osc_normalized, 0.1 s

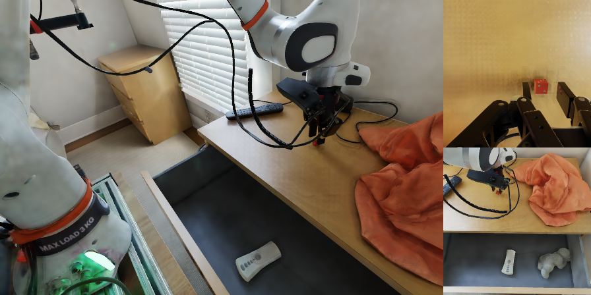R 599 -120 30, -1 1 -100, 37 93 1, 36. Camera 123 -396 432, 40 68 -61, 79 -60 -16

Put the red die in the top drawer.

[0.001, 0.002, -0.023, -0.001, -0.003, -0.021, 0.23]
